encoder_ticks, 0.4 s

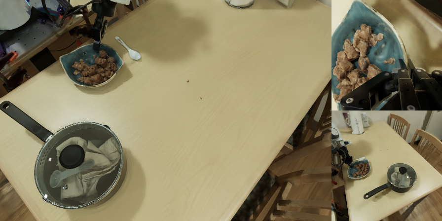R joints 76 27 -35 -150 -25 148 31, 306 113 27, 4 -59 -81, -56 66 -50, 6. Camera 841 -171 599, -28 36 -89, 78 62 1
2907,2360,1650,341,1762,3738,2401,6

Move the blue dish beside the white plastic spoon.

2912,2356,1645,339,1757,3737,2400,0
